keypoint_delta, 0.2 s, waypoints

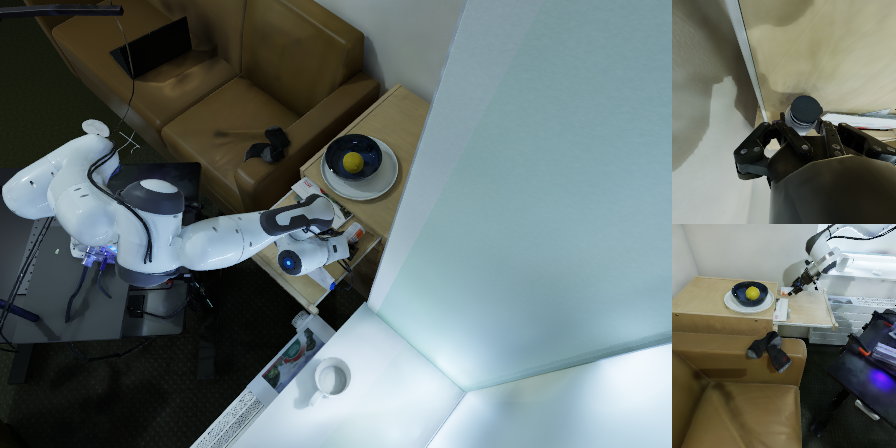R 43 1252 590, 46 71 53, -75 0 66, 49. Camera 1434, 0 89 46, 100 0 0

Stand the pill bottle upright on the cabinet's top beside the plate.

R499497499468500528529500474
